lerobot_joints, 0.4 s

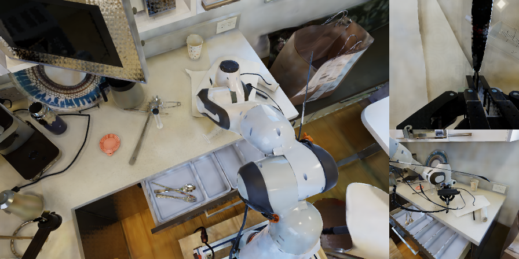R joints 3 15 -10 -117 5 133 -54, 593 -68 31, 2 0 -100, -68 73 -1, 11. Camera 108 236 1030, 40 -15 -90, -35 -94 0
{"j1.pos": 2.8, "j2.pos": 14.9, "j3.pos": -9.8, "j4.pos": -116.7, "j5.pos": 4.7, "j6.pos": 133.1, "j7.pos": -53.6, "grip.pos": 13}

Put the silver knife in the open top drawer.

{"j1.pos": 5.2, "j2.pos": 7.6, "j3.pos": -9.3, "j4.pos": -120.1, "j5.pos": -0.1, "j6.pos": 130.0, "j7.pos": -49.2, "grip.pos": 0}
